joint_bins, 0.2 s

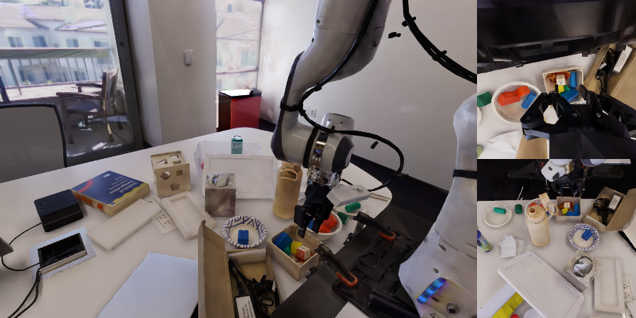R joints 40 26 -29 -156 86 158 -64, 298 6 121, -7 18 -98, 17 97 16, 55. Camera 36 535 641, 66 -59 -46, -66 -75 4

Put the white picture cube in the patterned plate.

127 132 130 131 133 127 121 159
